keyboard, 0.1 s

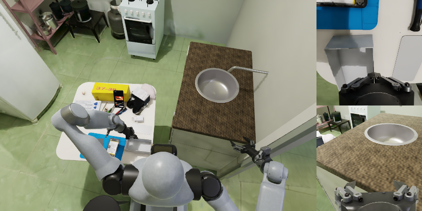R 497 1073 401, -24 57 79, 96 0 29, 90. L -150 1261 473, 50 87 -6, 12 0 99, 2. Camera 1311, 0 86 52, 100 0 0

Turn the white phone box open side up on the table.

L> z18
